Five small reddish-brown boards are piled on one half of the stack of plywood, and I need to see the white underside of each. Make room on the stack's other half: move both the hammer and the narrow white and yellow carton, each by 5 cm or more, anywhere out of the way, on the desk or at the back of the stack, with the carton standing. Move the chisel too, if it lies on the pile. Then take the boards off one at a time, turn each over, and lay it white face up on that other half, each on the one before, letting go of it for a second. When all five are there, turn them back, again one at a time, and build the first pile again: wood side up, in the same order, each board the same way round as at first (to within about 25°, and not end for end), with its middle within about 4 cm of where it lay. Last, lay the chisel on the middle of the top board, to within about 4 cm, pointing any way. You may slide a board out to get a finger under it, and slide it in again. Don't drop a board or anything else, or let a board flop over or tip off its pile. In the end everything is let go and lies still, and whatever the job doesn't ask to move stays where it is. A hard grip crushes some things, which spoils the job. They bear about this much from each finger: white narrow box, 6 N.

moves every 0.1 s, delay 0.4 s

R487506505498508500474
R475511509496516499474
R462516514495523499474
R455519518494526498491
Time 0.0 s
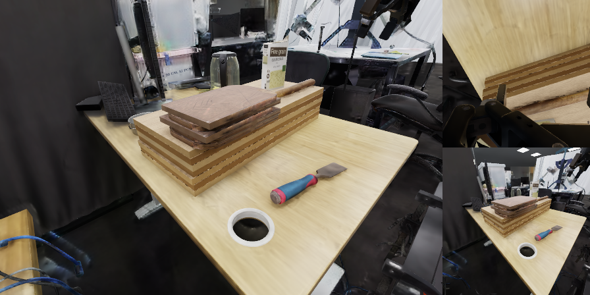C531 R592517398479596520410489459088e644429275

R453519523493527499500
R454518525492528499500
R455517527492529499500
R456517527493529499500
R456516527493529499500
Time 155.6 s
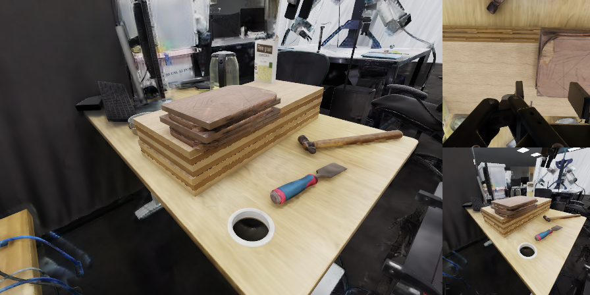C531 R541502386482596520427501431055e636426288

hold
R487507502500500500506
R473513504500500501506
R461519506500500501506
R466517507
R463518508
R460517508
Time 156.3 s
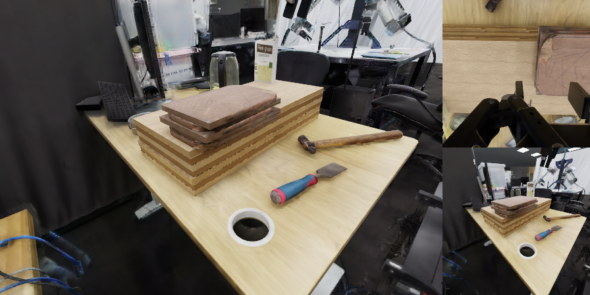C531 R539502386481596520428500431058e635426289

R456517508501503501500
R464513505501503501500
R463514505
R461515505
R456516506
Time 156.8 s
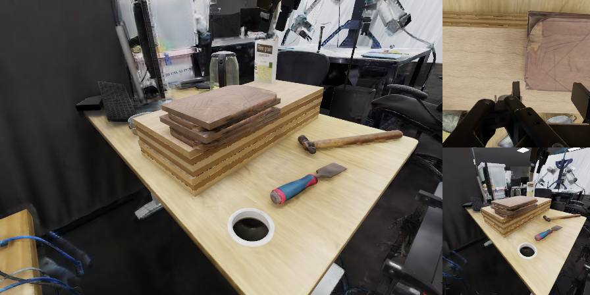C531 R527509389480596520429500430061e626425295

R464513505
R462514506
R461515508502503500500
R457516509502503500500
R465512507503503500500
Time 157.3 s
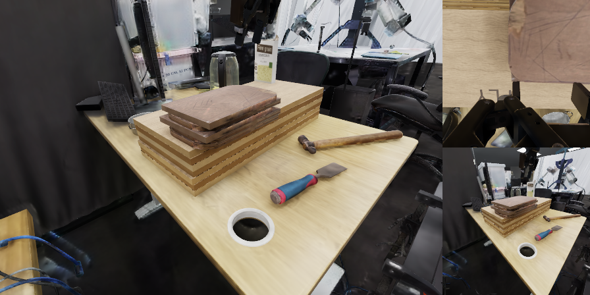C531 R515514391480596520428499430061e617426302

R463514508503502499500
R462514509504502499500
R457516509504502499500
R466512508504502499500
R465516508504502499500
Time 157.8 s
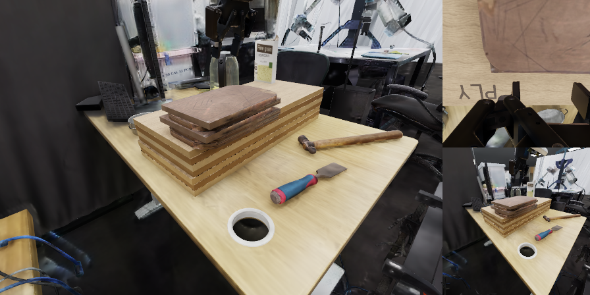C531 R500522392478596518427497431061e605429310

R466518508504502499500
R470516507504502499500
R476520505504502499500
R483522504504501499500
R489519503505501499500
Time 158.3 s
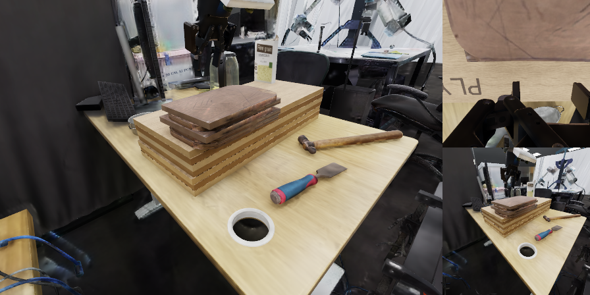C531 R488528395478596519427496432061e596434317

R494516501505501499500
R497512500505501499500
R499510499504501499500
R500508499504501498500
R501505499504501498500
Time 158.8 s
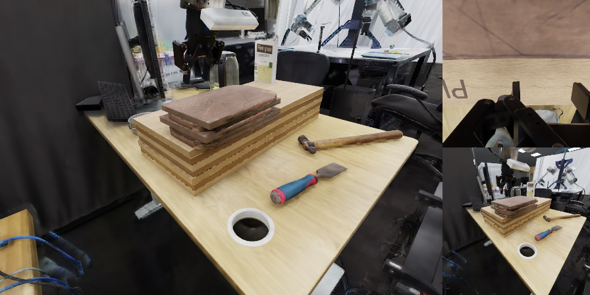C531 R481537396478596519427496432061e589439321

R501505499504501499500
R501506499505501499500
R501507499505501499500
R502508498504502498500
R503505498504502498500
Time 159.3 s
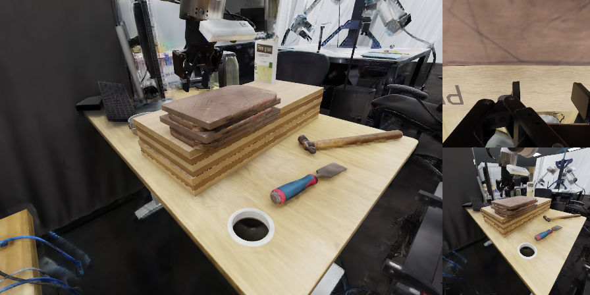C531 R480541396478596518427496432061e587441322

R503502498504501499500
R503499499505501499500
R503498498505501499500
R504499498504501498500
R504499497504501498500
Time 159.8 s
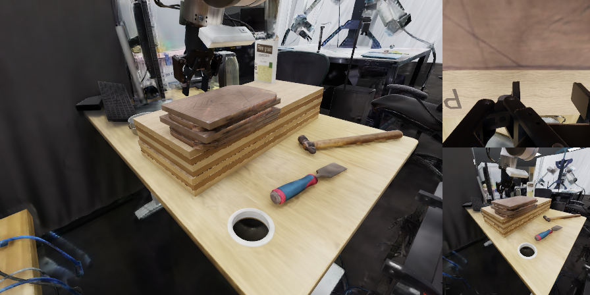C531 R479544396478596518427496432061e586441323

R504499497503501499500
R504499497
R504498498
R505496499
R504495499
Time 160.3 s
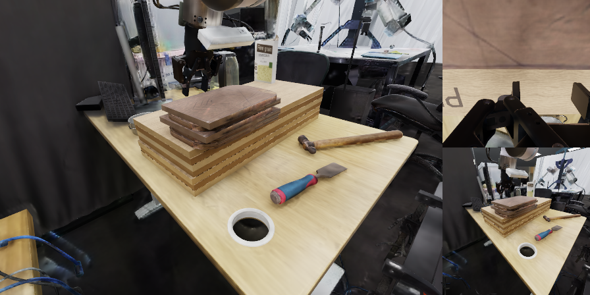C531 R479544396479595521426498433061e586441322

R503496499
R502498499
hold
hold
hold
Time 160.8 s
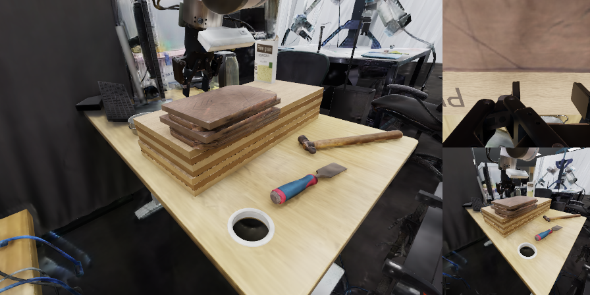C531 R480544396479595522426499433061e586441321

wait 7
R501502498
R503503496
R505503494
R506503492
R508502490
R508500489
R508498489
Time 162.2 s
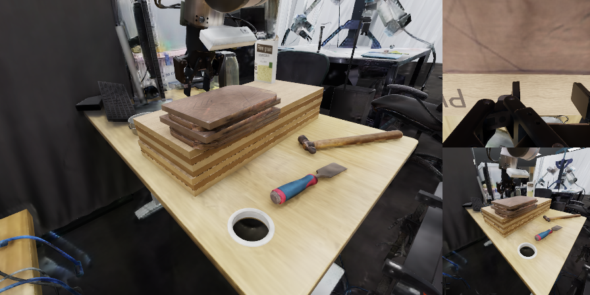C531 R481544395479595522426499433061e587440321

R508496488
R509496487
R510497485
R510498486
R509499488
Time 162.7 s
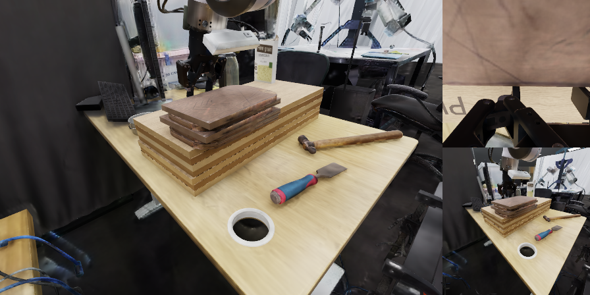C531 R482546394479595522426499433061e588440320

R507500489
R506500491
R506500491
R505501492
R504501494
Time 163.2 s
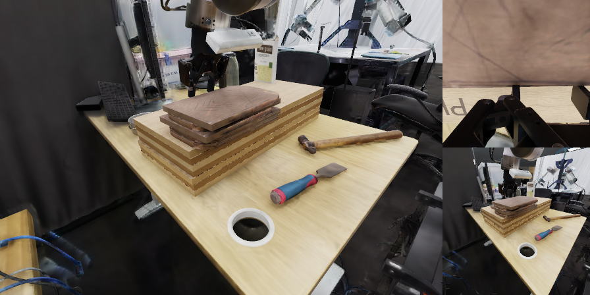C531 R484545392479595522426499433061e589438319

R503501496
R502501499
hold
R500502501
R500502501
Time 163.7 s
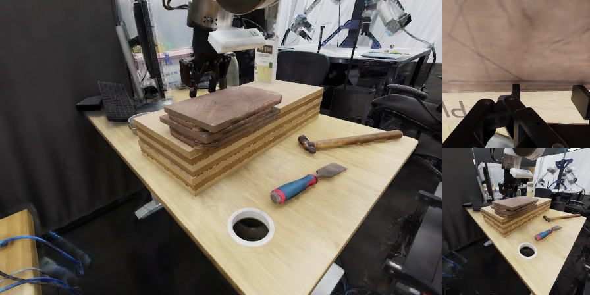C531 R485545390479595522426499433061e590437318

R500502502
R500502502
R500502501
R500502501
R500502501
R500502501
R497490504
R495478507
R498466506501499498500
R499454505502497498500
R511446495505494497494
R524442486507491496494
R533447480508489495494
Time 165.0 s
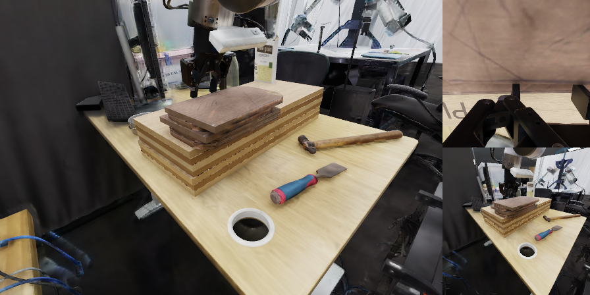C531 R486544390480595522426500433061e591437317

R538453476508489495500
R540459475508489495500
R530469481506490497500
R529470482506490496500
R529470482507489496500
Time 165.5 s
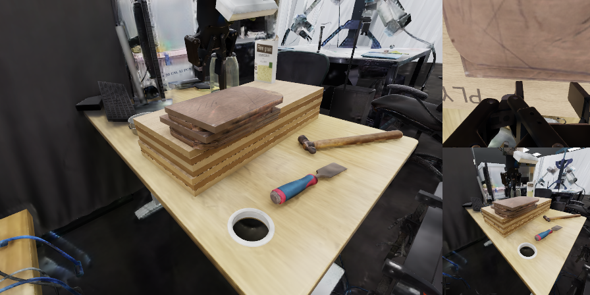C531 R492530387485596525429508430055e599432312

R531468481508488495500
R530468477511486494500
R529470474513483493500
R521478475516481492500
R513486476518479492500
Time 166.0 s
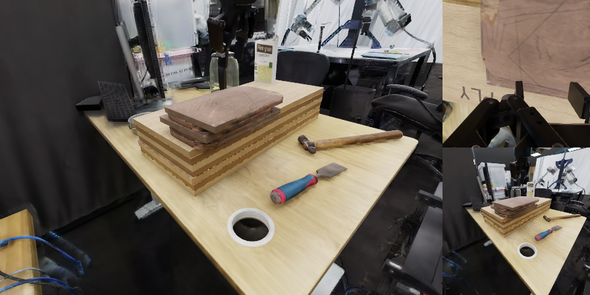C531 R504523380490595530435517426055e610427304

R507493480519479492500
R502497482519479493500
R498500484520480495500
R497501484520480497500
R497502484521480498500
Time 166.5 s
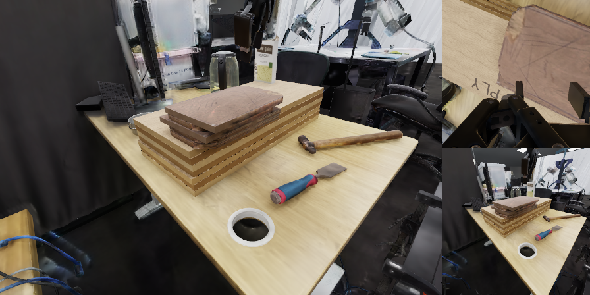C531 R515518371495589545454538420055e623425295

R499501484521480499500
R501501484521480500500
R502502485521480501500
R502503485521480502500
R503504484521481502500
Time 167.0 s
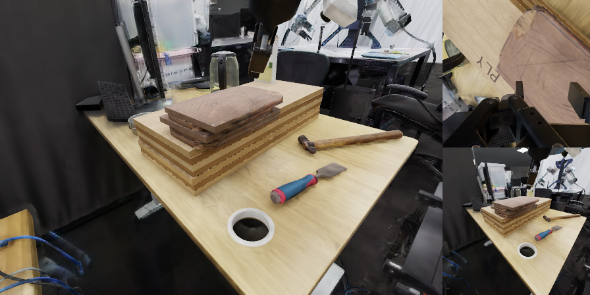C531 R516523365490576564479562424055e626425291

R502505484521481503500
R502505484521481503500
R502506486521481504500
R502506487521482505500
R501508488521483506500
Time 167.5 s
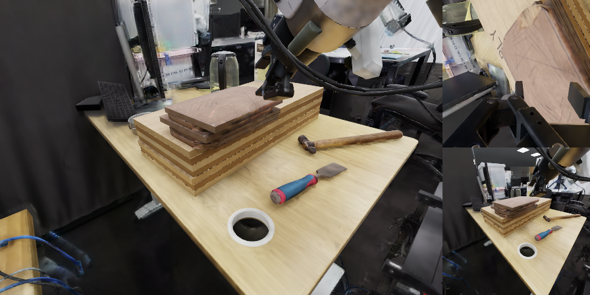C531 R518529360473556578497581441055e628425287

R499510488521483506500
R496515489521483506500
R493519489520482506500
R490522491518483505500
R488524493516485504500
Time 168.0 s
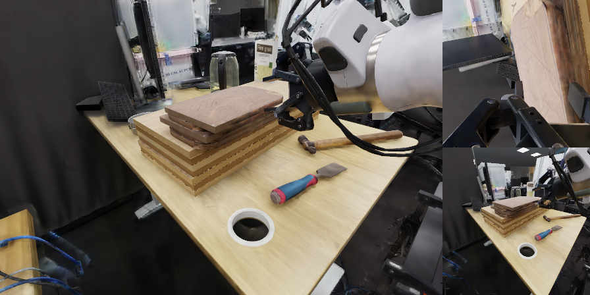C531 R521534355452531582504594466055e626425285

R484521499512489503500
R481518506508492502500
R480512512504496501500
R479506517
R479500518
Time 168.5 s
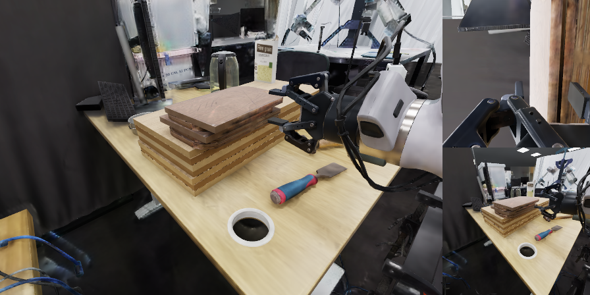C531 R522539352433505574501600494055e613426292

R482497515
R484497514
R485499513
R484500514
R483502515
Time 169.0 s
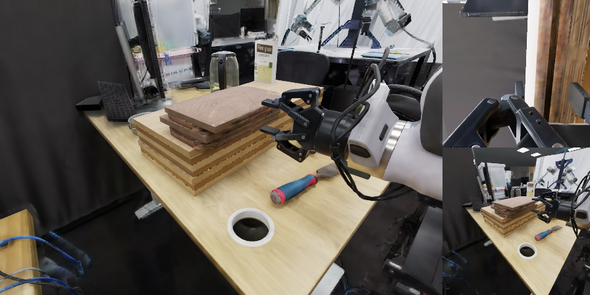C531 R519544354429500570500600499055e602429301

R484502516
R486503514
R488503512
R489503510
R489503509
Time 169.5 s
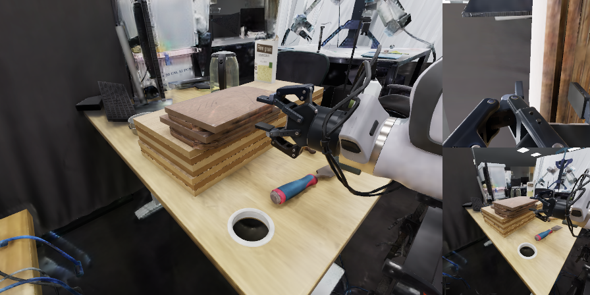C531 R516542355429499570498600500055e602429302

R489502509
R491502508
R493502505
R496502502
R498501499
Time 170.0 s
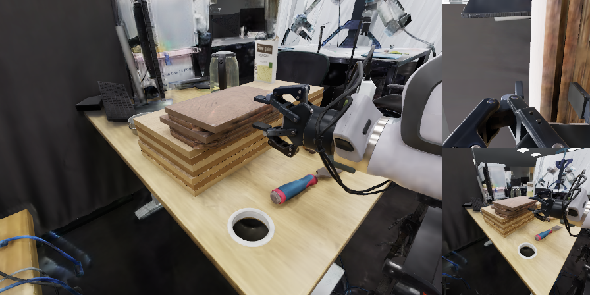C531 R515543357429499570498600499055e601430304

R500500497
R501499497
R501498498
R502498499
R502498500
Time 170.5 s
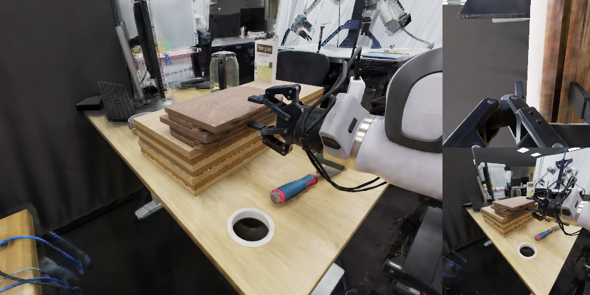C531 R513544359430500571500600499055e600430305

R502498500
R502498499
R502498499
R502498499
R502498500
R502498500
R502498500500500500460
R502498500500500500460
R502498500500500500460
R502498500500500500463
R502498500500500500480
